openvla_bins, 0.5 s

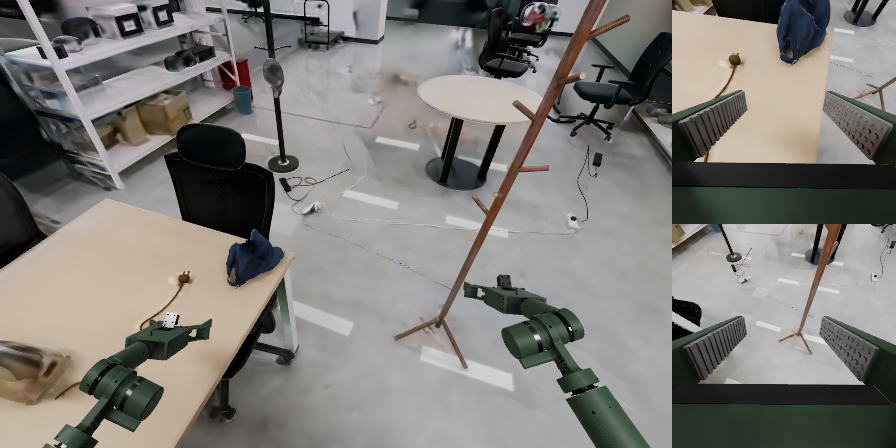R 413 178 911, 1 0 100, 100 6 -1, 85. L -395 270 891, 4 2 100, 100 9 -4, 85. Base. Head 0 43. Camera 1688, 2 -74 -67

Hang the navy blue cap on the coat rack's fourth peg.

128 128 128 128 128 128 255 149 133 122 128 135 132 255 148 130 137 128 128
